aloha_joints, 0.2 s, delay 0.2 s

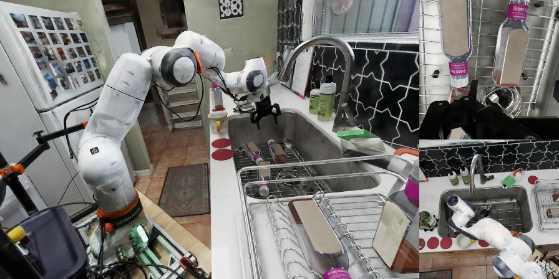R joints -14 37 10 -84 -15 129 130, 747 -101 232, 14 -11 -98, 76 -62 17, 88. Camera -119 -617 675, 60 67 -44, 70 -71 -13
[-0.253, 0.651, 0.181, -1.471, -0.258, 2.256, 2.273, 1.00]

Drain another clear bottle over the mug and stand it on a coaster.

[-0.243, 0.996, 0.167, -1.048, -0.215, 2.097, 2.265, 1.00]
